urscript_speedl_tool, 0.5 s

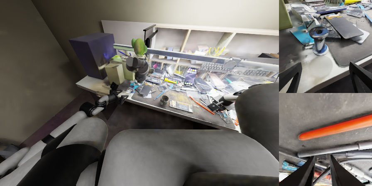R 553 475 302, 15 99 5, -33 0 94, 23. L -109 434 402, 66 32 68, 71 0 -70, 73. Base. Camera 489, 1 72 69, 100 -2 0

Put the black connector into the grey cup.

speedl(in_tool([0.000, 0.001, -0.001, -0.01, -0.01, -0.01]), a=5) # right
rq_move(205) # right
speedl(in_tool([0.000, 0.000, 0.000, 0.00, 0.00, 0.00]), a=5) # left
rq_move(44) # left
set_base([0.000, 0.000, -0.003])
